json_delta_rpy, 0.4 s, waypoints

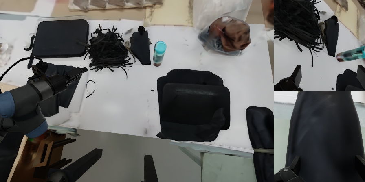R 191 -999 50, 53 5 -84, 10 -99 1, 87. L 660 123 316, 66 -38 -64, 23 -72 66, 88. Camera 467 -195 870, 22 7 -97, 11 -99 -4

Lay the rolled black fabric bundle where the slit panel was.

{"right": {"position": {"x": -32.2, "y": -2.1, "z": -2.1}, "rotation": {"roll": 0.1, "pitch": 0.3, "yaw": -0.1}}, "left": {"position": {"x": -0.1, "y": -0.2, "z": 0.0}, "rotation": {"roll": 0.0, "pitch": 0.0, "yaw": 0.1}}}
